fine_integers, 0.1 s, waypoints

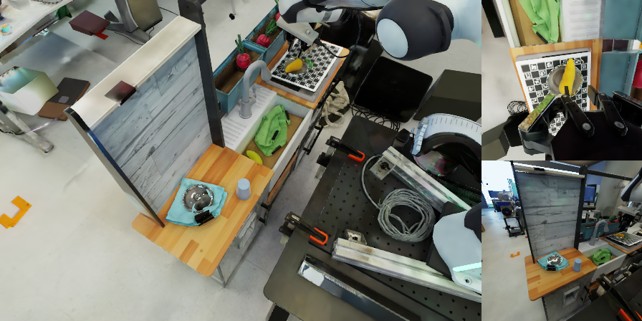R 644 -449 142, 14 -6 -99, 99 -3 14, 37. Camera 316 408 848, 29 -43 -86, -83 -55 0
64369,-44938,14181,21591,20852,932,3739

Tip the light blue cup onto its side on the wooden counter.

58304,-35761,18181,17327,24768,-1000,5065
